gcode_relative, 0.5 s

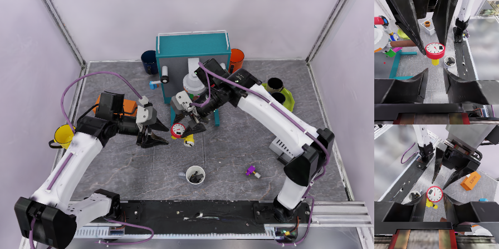R 199 52 285, -37 79 -49, 85 50 16, 45. L 198 101 246, 3 -95 -32, -100 -2 -2, 40. Camera -162 11 952, 49 3 -87, 1 -100 -2

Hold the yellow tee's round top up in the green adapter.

T1 G91 G1 X0.0 Y0.0 Z0.0 A0.0 B0.0 C0.0 S0.0
T2 G91 G1 X2.9 Y-23.0 Z-3.7 A0.9 B-0.5 C-0.7 S34.1
